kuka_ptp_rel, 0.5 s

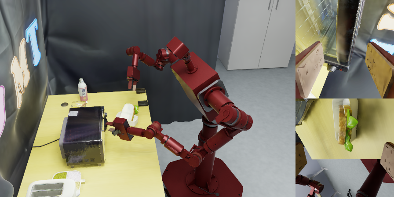R joints 122 -36 -58 -111 96 104 60, 409 -436 201, 33 57 -75, -55 -53 -65, 74. L joints 26 106 -44 -76 -15 34 -100, 674 -68 203, 61 -76 -22, 26 -7 96, 42. Base. Camera 947 1296 1346, -29 -77 -56, -93 36 0

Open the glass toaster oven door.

L: PTP_REL {A1 -4.24, A2 1.20, A3 4.47, A4 8.47, A5 1.05, A6 -6.34, A7 -5.70}
L: GRIP(17.2)
